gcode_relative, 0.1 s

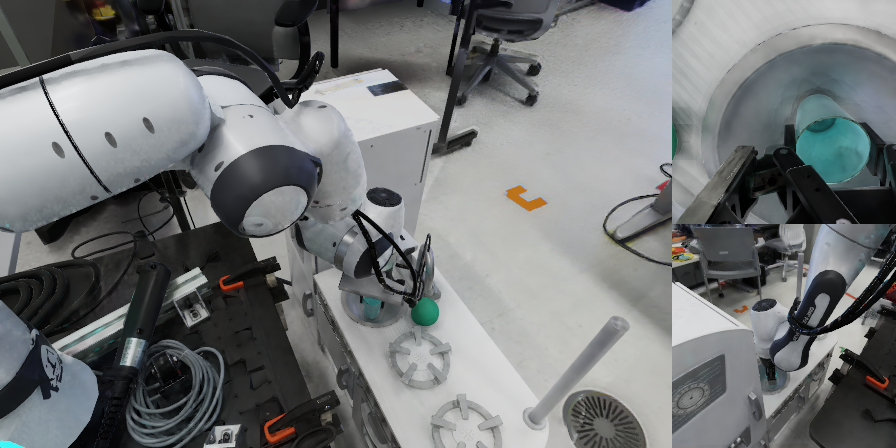R 580 180 -5, -1 -1 -100, -79 62 0, 48. Camera 281 -330 874, 26 65 -72, 93 -37 0

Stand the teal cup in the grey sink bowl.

G91 G1 X0.0 Y0.3 Z0.1 A0.0 B0.0 C0.0 S8.2
